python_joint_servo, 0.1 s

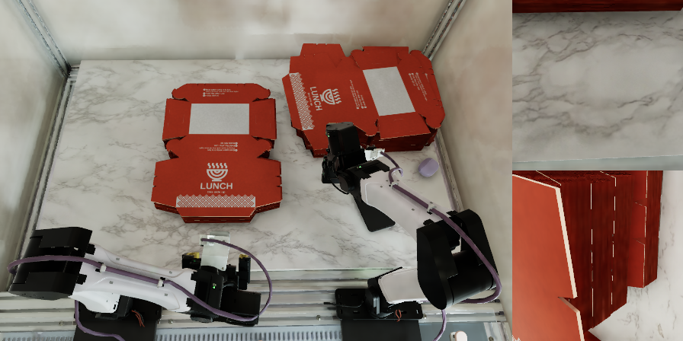R joints 22 82 45 -10 14 106, 369 -212 115, 71 -1 -71, -71 1 -71, 92. L joints -94 85 48 -54 -45 -94, 91 71 93, 69 -5 -72, -5 -100 2, 93. Camera -136 0 967, 46 -1 -89, 0 -100 2
right.servo_j([0.376, 1.432, 0.784, -0.169, 0.250, 1.847])
right.gripper.move(0.092)
left.servo_j([-1.647, 1.489, 0.837, -0.951, -0.777, -1.644])
left.gripper.move(0.093)

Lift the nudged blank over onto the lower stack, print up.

right.servo_j([0.417, 1.332, 0.599, 0.195, 0.284, 1.816])
left.servo_j([-1.656, 1.495, 0.845, -1.038, -0.841, -1.734])
